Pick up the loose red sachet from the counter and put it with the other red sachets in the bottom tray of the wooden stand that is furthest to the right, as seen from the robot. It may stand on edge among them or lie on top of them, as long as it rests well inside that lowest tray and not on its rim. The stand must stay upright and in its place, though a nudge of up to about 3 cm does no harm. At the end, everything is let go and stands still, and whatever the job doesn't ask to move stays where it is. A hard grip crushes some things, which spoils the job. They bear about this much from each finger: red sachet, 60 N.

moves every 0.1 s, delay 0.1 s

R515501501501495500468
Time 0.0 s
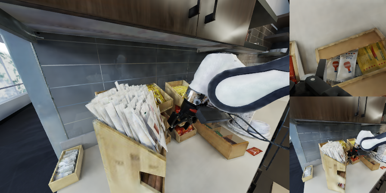C519 R535577342473595516409481463088e632482249

R530502502502491500468
R544502502503487500471
R539500499502488501482
R541498495503487502492
R541498492503485502500
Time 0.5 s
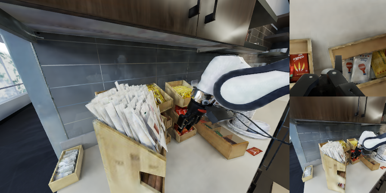C519 R547579345473595516413483453056e636482246

R546499491503484502500
R538498491502487502500
R539498490501486502500
R540498490502485502500
R545499492502483502500
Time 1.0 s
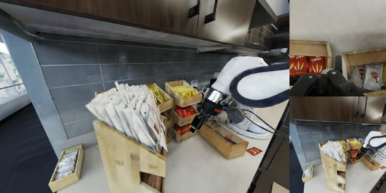C519 R562580346470594514422484440056e644485241

R537499492502486501500
R539499492503486501500
R542499493503485501500
R548500494503483501500
R540499495503486501500
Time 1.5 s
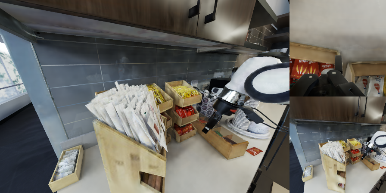C519 R574581346467594511432485428056e651488237

R541499495503486501500
R543500495504485500500
R548501496504483500500
R540500496503487500500
R540500496503486501500
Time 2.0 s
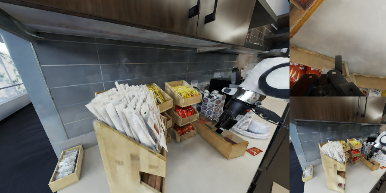C519 R592582347465593509446487417056e656492232

R542500496503485501500
R547500497503484501500
R539499497503487501500
R540498498503487501500
R542499499503485500500
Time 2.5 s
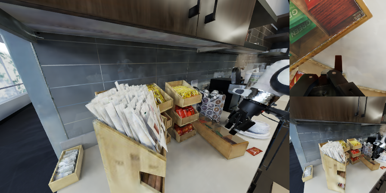C519 R606583346463593506459490409056e660494230

R548500500503484500500
R540499500503487500500
R541502501503487501500
R542506501503486500500
R547509501503485500500
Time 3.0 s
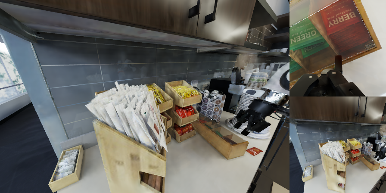C519 R620585347462592504474493404056e662496229

R539508501502488500500
R539511501501488500500
R540515502501487499500
R544520503501486499500
R536516503501488499500
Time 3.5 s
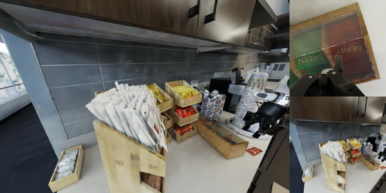C519 R635591347461592502488497401056e664496231

R534519504501489499500
R535522505501488499500
R537525506501488499500
R532522506501490500500
R528520507501492499500
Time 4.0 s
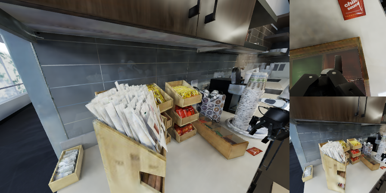C519 R645598347460592499498498400056e666495235

R524519508502493499500
R521518509502493498500
R519516508502494499500
R517513508502495499500
R515511507502496499500
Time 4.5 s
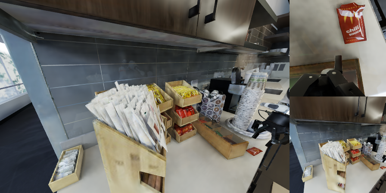C519 R652605348460591496505498400056e667494241

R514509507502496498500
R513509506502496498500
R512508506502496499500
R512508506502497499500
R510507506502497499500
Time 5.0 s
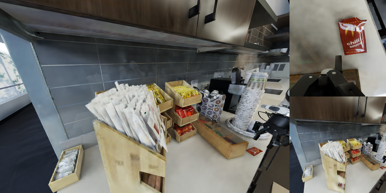C519 R655608348460592496508499400056e668494244

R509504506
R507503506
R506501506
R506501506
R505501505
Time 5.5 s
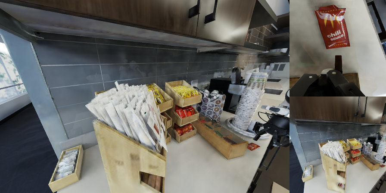C519 R656609349460592496509499400056e669494245

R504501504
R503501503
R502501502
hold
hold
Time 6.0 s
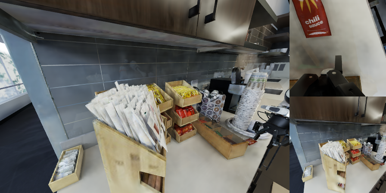C519 R658609350461592496510500401056e669494246

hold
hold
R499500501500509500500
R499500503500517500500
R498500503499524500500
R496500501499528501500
